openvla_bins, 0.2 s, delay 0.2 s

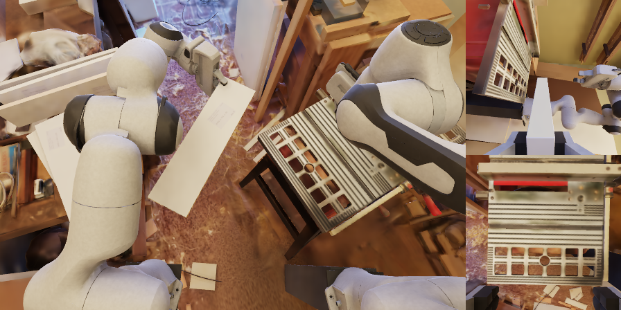R 290 -78 662, 1 38 93, 52 79 -33, 77. L -30 -223 850, 74 65 -18, 10 -37 -92, 15. Camera 852, 0 -37 -93

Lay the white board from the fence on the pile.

128 128 128 128 128 128 255 106 146 120 130 139 155 0
